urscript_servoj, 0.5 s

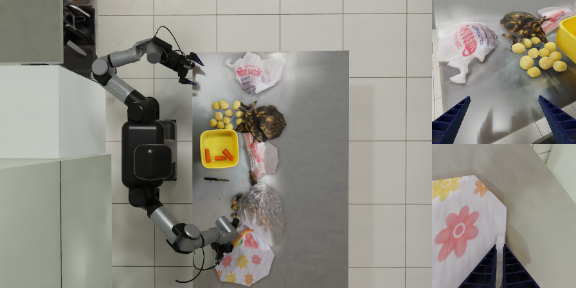R joints 67 -152 -35 -83 -90 67 52, 349 -577 21, -17 -72 -67, -96 26 -5, 10. L joints 64 50 68 -130 126 52 136, 249 412 160, 76 -33 -56, -38 -93 2, 103. Camera 368 70 1993, -2 -1 -100, 100 0 -2
servoj([1.1656, -2.6592, -0.6164, -1.4456, -1.5710, 1.1770, 0.9004]) # right
rq_move(231) # right
servoj([1.1246, 0.8786, 1.1898, -2.2630, 2.2060, 0.9020, 2.3792]) # left
rq_move(0) # left

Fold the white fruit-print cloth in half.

servoj([0.9135, -2.4047, -0.5045, -1.6920, -1.3712, 1.2097, 0.7668]) # right
rq_move(255) # right
